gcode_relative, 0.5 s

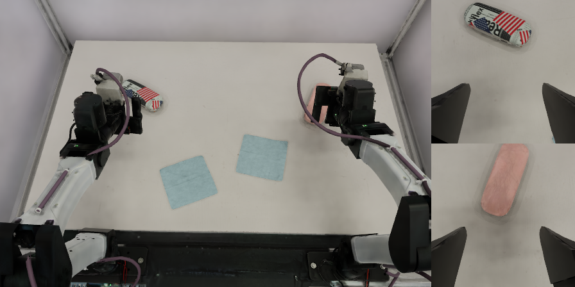R 389 -281 144, 84 -2 -54, -4 -100 -2, 84. L 356 285 155, 89 -9 -45, -10 -99 0, 85. Camera -176 17 938, 49 2 -87, 3 -100 -1

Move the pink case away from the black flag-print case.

T1 G91 G1 X-20.4 Y3.2 Z4.8 A-0.6 B-3.1 C3.4 S85.2
T2 G91 G1 X0.0 Y0.0 Z0.0 A0.0 B0.0 C0.0 S85.2
